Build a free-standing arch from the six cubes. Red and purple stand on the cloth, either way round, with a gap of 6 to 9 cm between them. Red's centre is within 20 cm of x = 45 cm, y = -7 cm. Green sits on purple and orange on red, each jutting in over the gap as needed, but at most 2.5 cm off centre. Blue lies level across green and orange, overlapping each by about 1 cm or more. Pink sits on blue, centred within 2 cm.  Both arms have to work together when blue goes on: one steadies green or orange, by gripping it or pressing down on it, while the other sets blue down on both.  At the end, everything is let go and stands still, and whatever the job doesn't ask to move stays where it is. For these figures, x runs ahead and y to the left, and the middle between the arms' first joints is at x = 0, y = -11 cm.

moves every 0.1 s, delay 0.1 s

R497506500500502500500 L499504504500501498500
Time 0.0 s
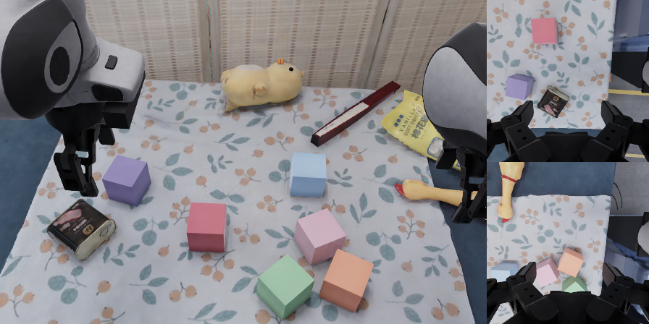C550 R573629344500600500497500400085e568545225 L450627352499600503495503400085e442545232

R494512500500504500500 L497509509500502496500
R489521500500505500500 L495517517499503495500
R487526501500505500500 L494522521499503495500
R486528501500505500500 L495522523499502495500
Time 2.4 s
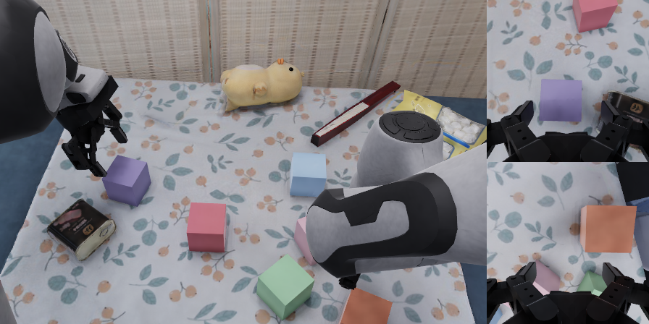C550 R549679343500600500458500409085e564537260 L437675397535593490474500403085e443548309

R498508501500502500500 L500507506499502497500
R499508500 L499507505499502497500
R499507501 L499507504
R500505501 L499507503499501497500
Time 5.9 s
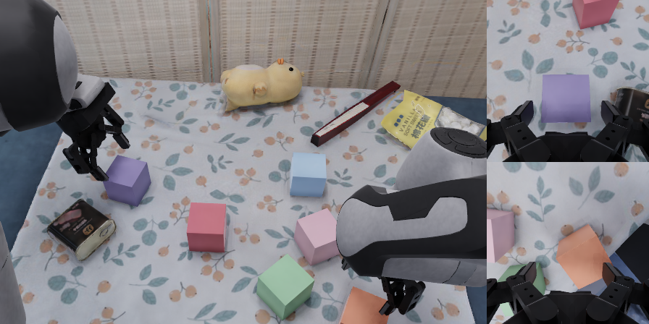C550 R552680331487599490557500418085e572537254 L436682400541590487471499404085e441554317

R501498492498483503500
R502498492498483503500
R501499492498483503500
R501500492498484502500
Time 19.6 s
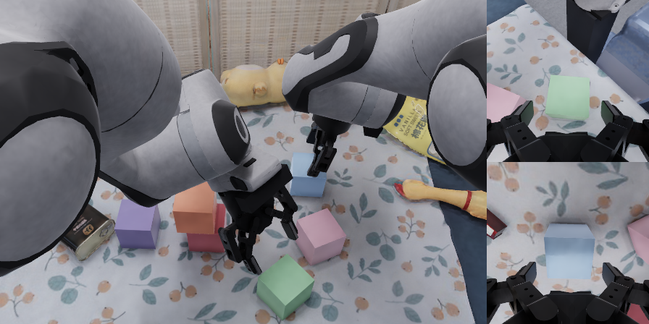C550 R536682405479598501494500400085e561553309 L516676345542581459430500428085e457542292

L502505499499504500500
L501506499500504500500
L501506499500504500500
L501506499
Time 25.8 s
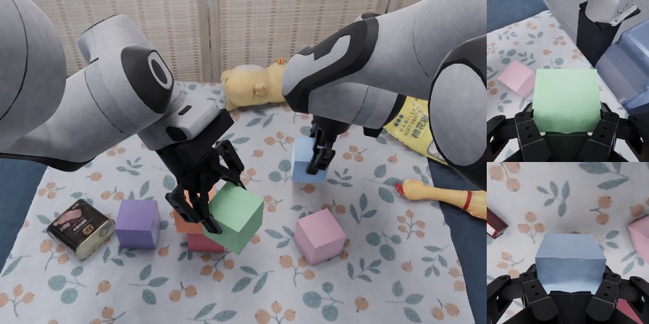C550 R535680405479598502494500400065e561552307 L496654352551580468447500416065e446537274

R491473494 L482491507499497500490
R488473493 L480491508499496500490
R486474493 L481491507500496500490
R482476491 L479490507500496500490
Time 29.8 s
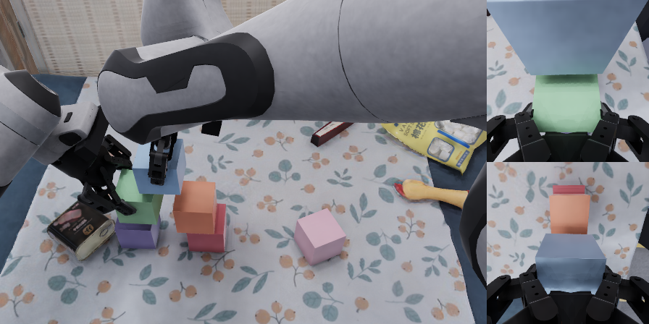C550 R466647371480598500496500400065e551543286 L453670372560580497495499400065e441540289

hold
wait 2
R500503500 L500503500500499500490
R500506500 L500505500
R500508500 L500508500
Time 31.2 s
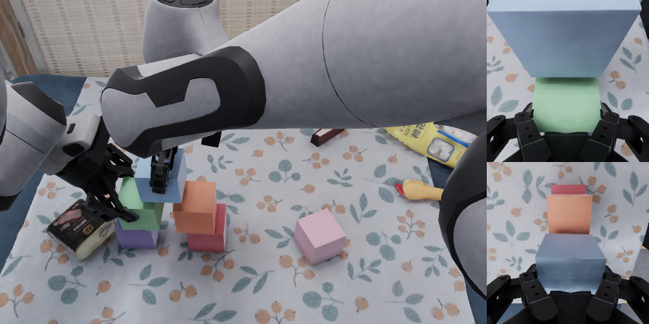C550 R466653371480598500496499400065e550544288 L453675372560580498497500400065e441541292

L500503501
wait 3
R500502500
R500505500
R500508500
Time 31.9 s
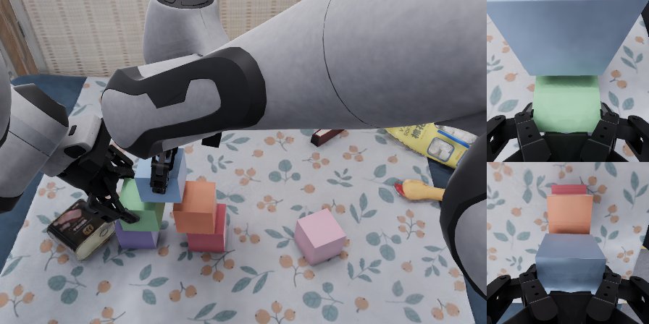C550 R466654371480598500496500400065e550544288 L453676372560580498497500400065e441541293

R499509500500499501490
R499508500
R499507500
R499507501
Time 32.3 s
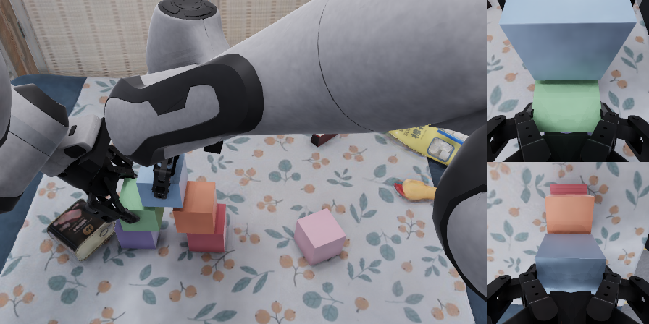C550 R467657370480598500497500400065e549545289 L453676372560580498497500400065e441541293

R499508501
R499505501
R499502500
hold
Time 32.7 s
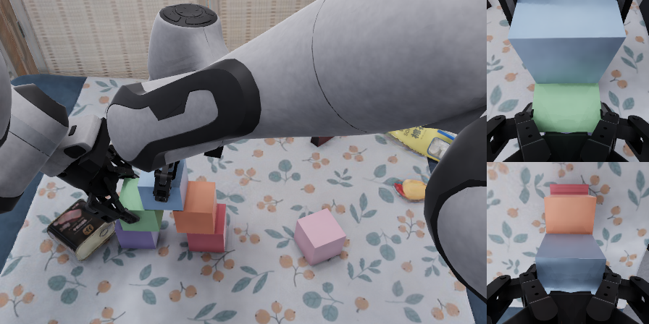C550 R467659371480598500497500400065e548545290 L453676372560580498497500400065e441541293

hold
R499500500499500500520
R499500500499500500520
R500494500499500500520
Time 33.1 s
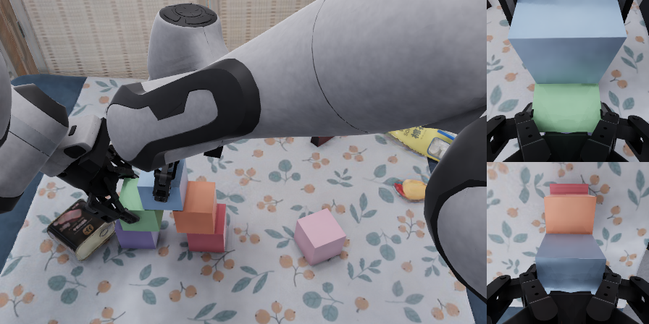C550 R466659370480598500497499400068e549545290 L453676372560580498497500400065e441541293

R500488500500500500514
R501477499500500500506
R502470499
R515477499499498498500
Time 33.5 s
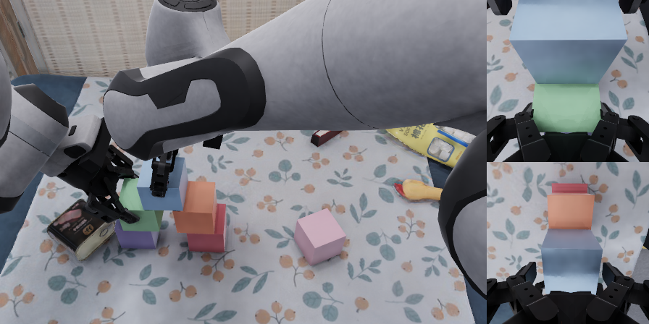C550 R466652371479598500497500400085e550544288 L453676372560580498497500400065e441541293

R527489498499496498500
R534504498500496498500
R533509497500496498500
R530512497501496498500
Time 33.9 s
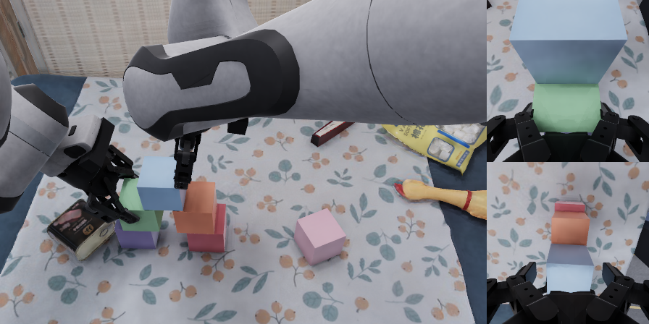C550 R477649370482598498502499400085e554541283 L453676372560580498497500400065e441541293

R530513499501495498500
R531514499501495498500
R531514498500496498500
R531513498500496498500
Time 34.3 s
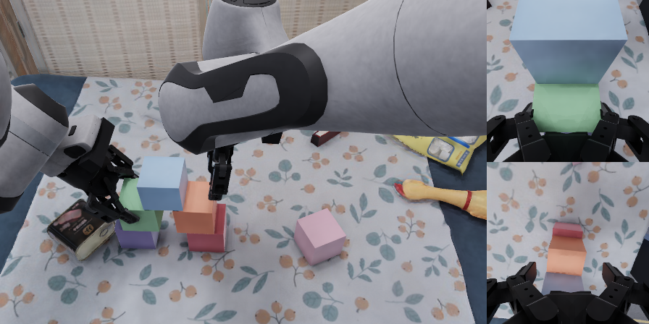C550 R490655369485599498509499400085e557540281 L453676372560580498497500400065e441541293

R531513498501495498500
R531514498501495498500
R530515498501496498500
R531514499501496498500
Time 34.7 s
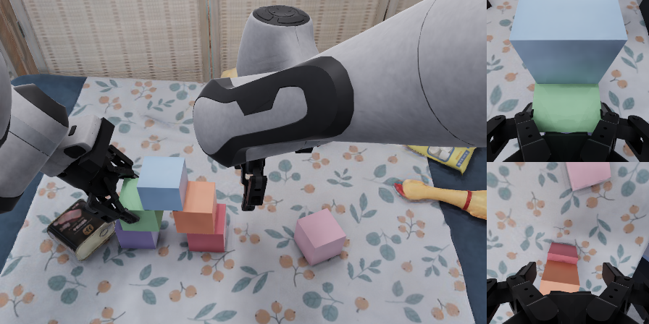C550 R503661368488599497516499401085e559540279 L453676372560580498497500400065e441541293

R531513499501495498500
R531513498501495498500
R530514498501496498500
R530514498501496498500
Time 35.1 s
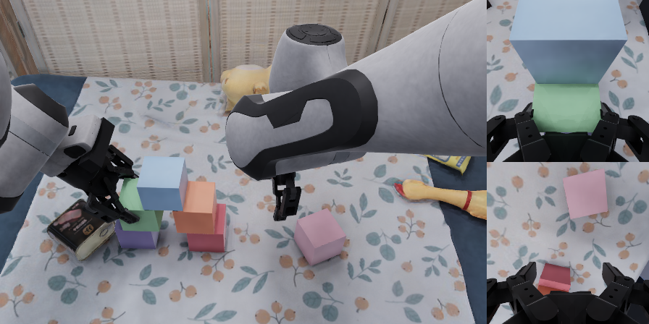C550 R516667367491600497523499403085e561539279 L453676372560580498497500400065e441541293

R531514498501495498500
R529513499501495498500
R527513499501496498500
R521512499501496498500
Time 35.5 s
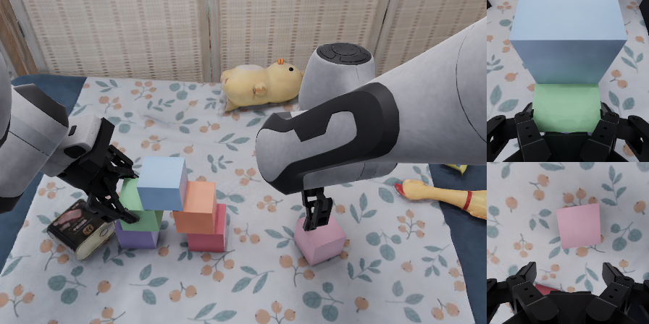C550 R528673366494600498530500405085e563539280 L453676372560580498497500400065e441541293

R517511499501495498500
R513510500501496498500
R511508501501496498500
R508507501501497498500
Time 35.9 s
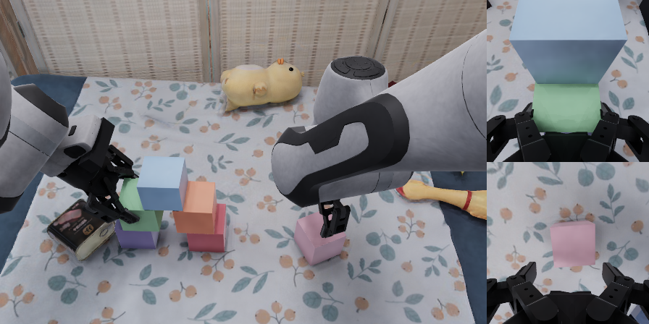C550 R535677366497600499536500407085e563540281 L453676372560580498497500400065e441541293

R506507500500497499500
R505507500500498499500
R506507501501498499500
R505506501501498499500
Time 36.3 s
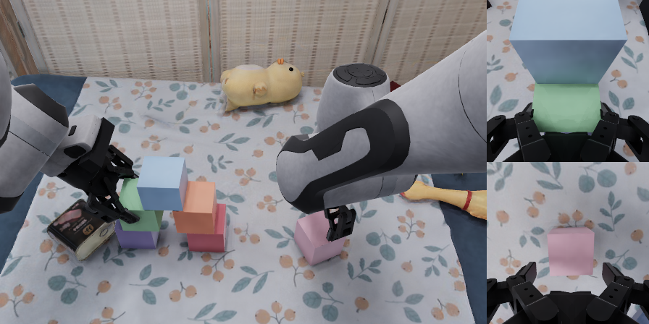C550 R537680366499600499540500408085e563540283 L453676372560580498497500400065e441541293

R504507499501498499500
R503507500
R503508501500499499500
R502505501
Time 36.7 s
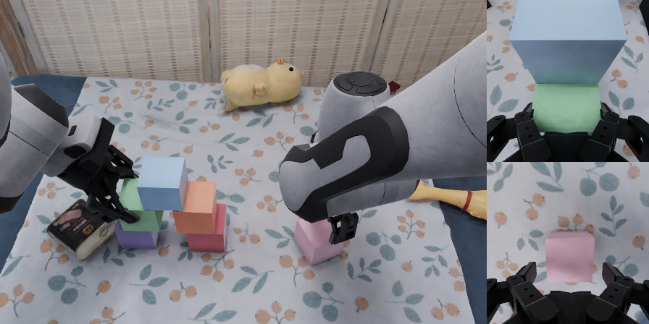C550 R538682366500600500542500409085e563541284 L453676372560580498497500400065e441541293

R501501502
hold
hold
hold
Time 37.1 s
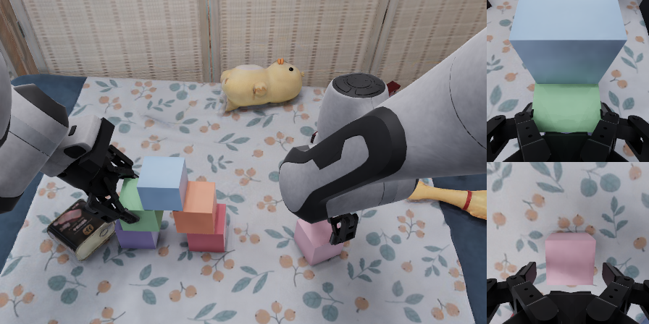C550 R539683366500600499542499409085e563541286 L453676372560580498497500400065e441541293

R501505499
R501510499
R500513500
R500513501
R500510501
R500509501
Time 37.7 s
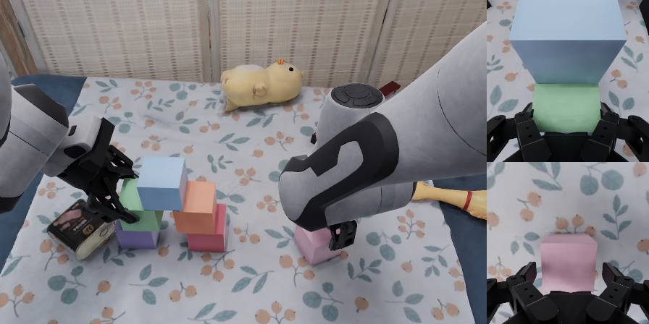C550 R539688365500600499542499409085e562542289 L453676372560580498497500400065e441541293

R500508501
R500508501
R500508502
R500508502
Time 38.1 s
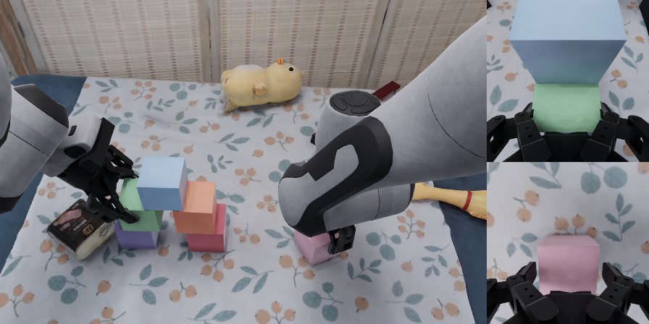C550 R539691365500600499542499409085e561543292 L453676372560580498497500400065e441541293

R500508501
R500508501
R500505501
R500502501
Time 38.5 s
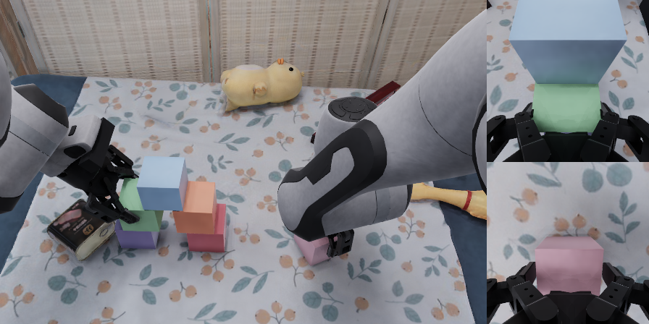C550 R539694366500600499542499409085e560544294 L453676372560580498497500400065e441541293

hold
hold
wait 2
R500500500500500500460 L500500500500500500521
R500500500500500500460 L500499500500500500521
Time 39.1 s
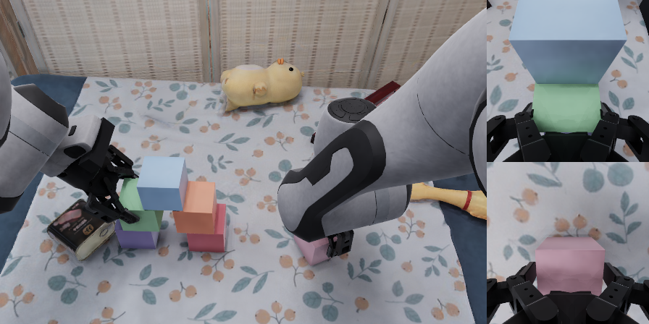C550 R539694366500600499542499409083e560545294 L453676372560580498497500400065e441541293

R500500500500500500460 L497494500500500500521
R500499500500500500460 L495488500500500500514
R500493500500500500460 L491477500500500500506
R500488500500500500460 L489471500
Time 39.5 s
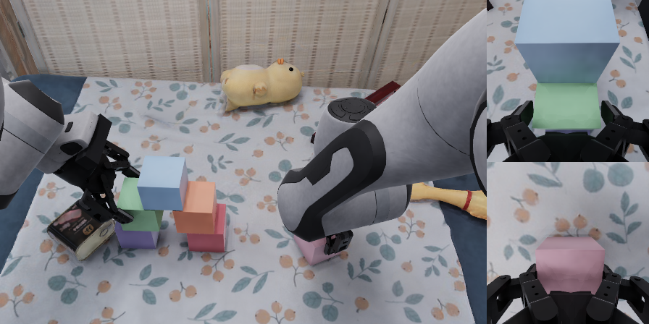C550 R539694366500600500542500409065e560544293 L452673372560580498497500400085e441540291

R500475499500501500460 L486470500
R500469498500503500490 L485473500
R500461498500504500490 L482477500
R500458498500504500490 L480477500
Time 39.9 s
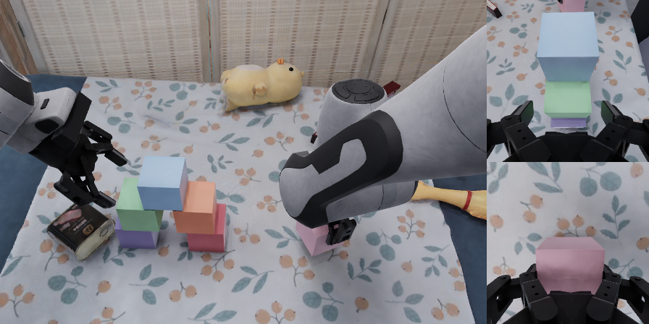C550 R539683366500600500539500408065e563541285 L446661373560580499497501400085e439539283

R497460499499503500490 L479480500
R494463499499503500490 L481482499
R493475500 L487488500
R489475499500502500490 L490490500
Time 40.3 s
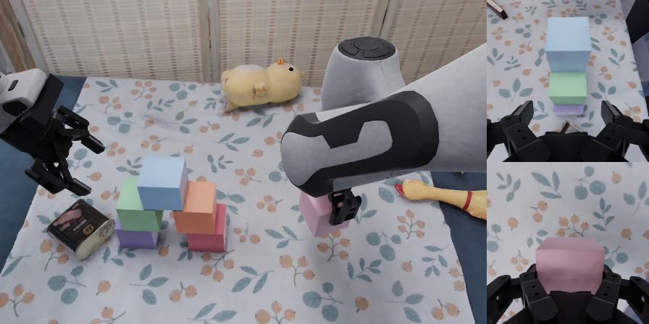C550 R538667366500600500535500406065e566538273 L438653373560580498497500400085e438538280

R485473499500503500490 L490492500
R485474499 L491493500
R481477499499503500490 L496496500
R478480500499504501490
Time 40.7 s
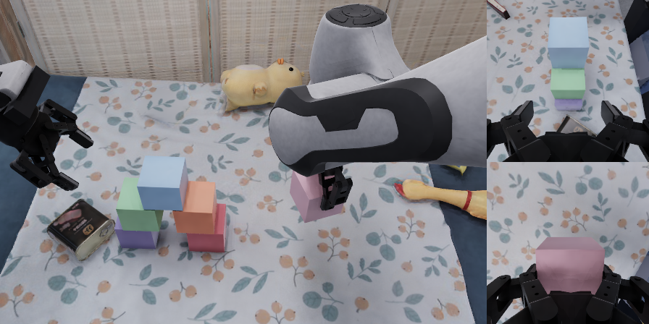C550 R532657366501600500531500405065e567537268 L434651373560580498497500400085e437538279

R482486500
R482488499499502500490
R479489500499504500490
R467485501500503500490
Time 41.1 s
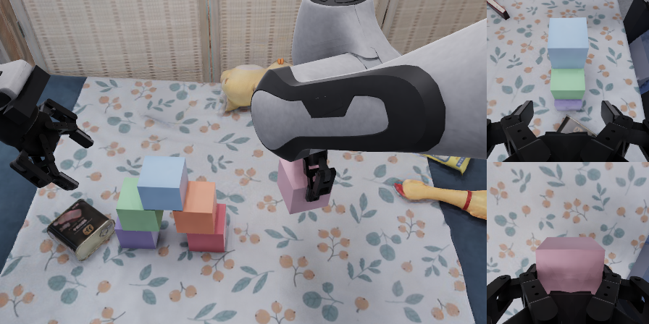C550 R525651367500600500527500404065e566537267 L434651373560580498497500400085e437538279

R466487501500503500490
R470491501499504500490
R470491502499504500490
R467490501499504501490
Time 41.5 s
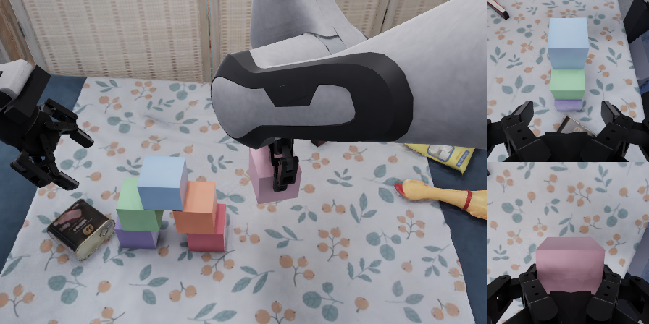C550 R512646368501600500522500402065e564538269 L434651373560580498497500400085e437538279

R467490500500504501490
R469490501499503500490
R469490501499503500490
R468490502499504500490
